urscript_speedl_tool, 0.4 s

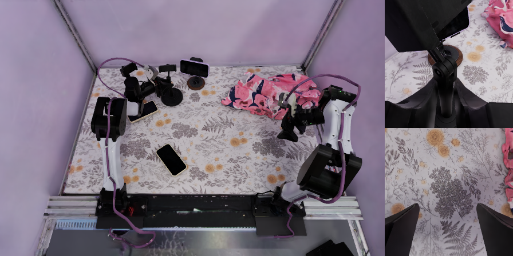R 314 771 442, -65 70 29, 39 -1 92, 77. L -135 843 737, 83 -1 55, 55 0 -83, 20. Camera 955, -3 87 50, 100 3 0

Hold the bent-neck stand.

speedl(in_tool([0.066, 0.016, 0.109, -0.06, 0.28, 0.03]), a=5) # right
rq_move(90) # right
speedl(in_tool([0.004, 0.000, -0.004, 0.00, -0.01, 0.00]), a=5) # left
rq_move(90) # left
